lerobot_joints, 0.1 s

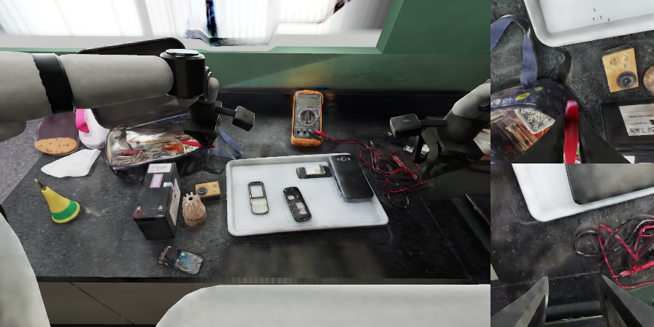R joints -52 90 -52 -125 8 32 -69, 414 -321 150, 0 8 -100, 99 -17 -1, 44. L joints -69 48 -70 -108 -6 45 -69, 512 148 130, 11 3 -99, -99 11 -10, 11. Torso joints 688. Base. Camera 66 59 523, 69 -1 -72, 0 -100 1
{"right_j1.pos": -52.4, "right_j2.pos": 90.0, "right_j3.pos": -52.4, "right_j4.pos": -125.2, "right_j5.pos": 8.2, "right_j6.pos": 31.8, "right_j7.pos": -68.6, "right_grip.pos": 49, "left_j1.pos": -69.2, "left_j2.pos": 47.7, "left_j3.pos": -70.3, "left_j4.pos": -108.0, "left_j5.pos": -6.0, "left_j6.pos": 44.6, "left_j7.pos": -68.6, "left_grip.pos": 13, "t1.pos": 687.9, "forward.pos": 0.0, "left.pos": 0.0, "turn_left.pos": 0.0}

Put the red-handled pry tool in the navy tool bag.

{"right_j1.pos": -52.4, "right_j2.pos": 90.0, "right_j3.pos": -52.4, "right_j4.pos": -125.2, "right_j5.pos": 8.2, "right_j6.pos": 31.8, "right_j7.pos": -68.6, "right_grip.pos": 51, "left_j1.pos": -68.2, "left_j2.pos": 49.2, "left_j3.pos": -68.6, "left_j4.pos": -106.2, "left_j5.pos": -4.9, "left_j6.pos": 46.5, "left_j7.pos": -67.2, "left_grip.pos": 8, "t1.pos": 687.9, "forward.pos": 0.0, "left.pos": 0.0, "turn_left.pos": 0.0}
